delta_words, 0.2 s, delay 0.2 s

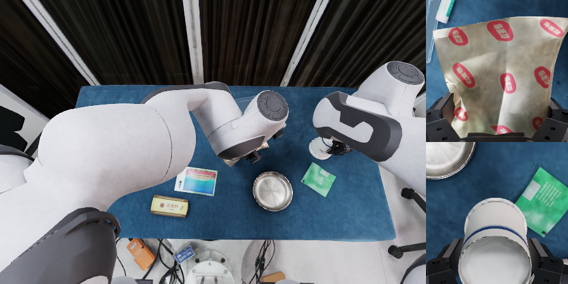R 367 708 285, -1 100 -3, 1 -3 -100, 60. L 94 749 281, -8 99 10, 49 13 -86, 74. Camera 861, 0 93 37, 100 0 0

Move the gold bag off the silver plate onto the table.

R left 60 up 6 near 51 tipaway 2 tipright 1 L left 25 down 33 away 22 tipaway 1 cw 1 tipright 1
